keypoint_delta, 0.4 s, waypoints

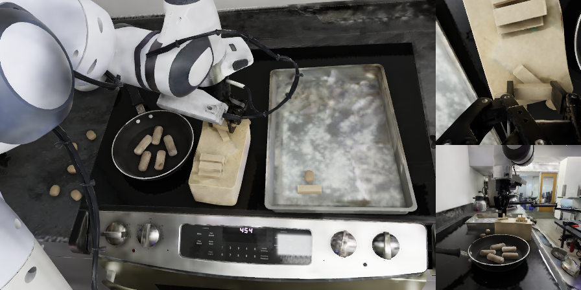R -123 760 613, 1 100 1, -89 0 45, 47. Camera 872, -14 80 59, 99 17 0

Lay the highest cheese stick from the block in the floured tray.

R652519463466501523532501472
